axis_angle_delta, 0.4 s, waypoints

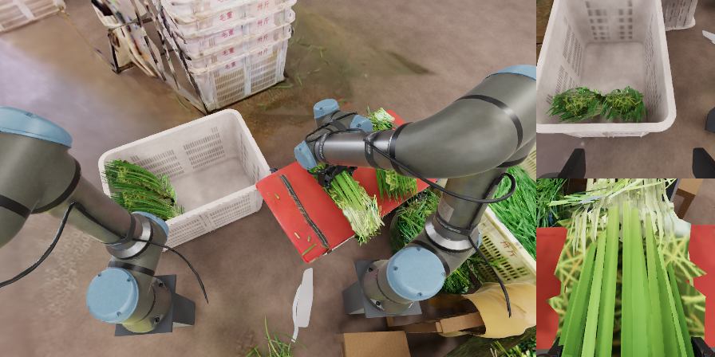R 347 -284 434, -48 -22 -85, -44 90 1, 87. L 302 675 666, 20 -53 -82, -93 -36 0, 88. Camera -119 -15 1387, 48 -1 -88, -7 -100 -2

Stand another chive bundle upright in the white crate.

right position: 0.7 1.3 10.4; rotation: 0.06 -0.19 -0.98 9.3; gripper: 4.6
left position: 0.0 0.0 0.0; rotation: -0.96 -0.25 -0.10 0.1
